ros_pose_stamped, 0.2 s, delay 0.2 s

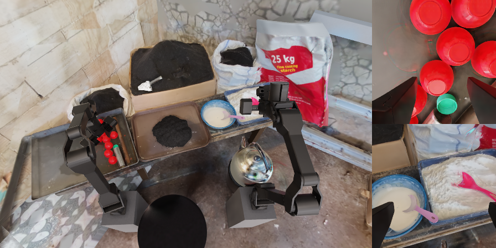R 348 -304 281, 77 1 -64, 1 -100 -1, 86. L 314 413 55, -2 0 -100, 82 -58 -1, 45. Camera -169 16 948, 53 -2 -85, -3 -100 0
right_pose: {position: {x: 0.3478, y: -0.3038, z: 0.2812}, orientation: {x: -0.906, y: -0.002, z: -0.423, w: 0.006}}
right_gripper: {position: 0.0860}
left_pose: {position: {x: 0.3143, y: 0.4134, z: 0.0551}, orientation: {x: -0.888, y: -0.460, z: 0.007, w: 0.003}}
left_gripper: {position: 0.0446}

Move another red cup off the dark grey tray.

right_pose: {position: {x: 0.3477, y: -0.3038, z: 0.2814}, orientation: {x: -0.906, y: -0.002, z: -0.423, w: 0.005}}
left_pose: {position: {x: 0.3077, y: 0.4091, z: 0.0537}, orientation: {x: -0.889, y: -0.458, z: 0.005, w: 0.003}}
left_gripper: {position: 0.0451}
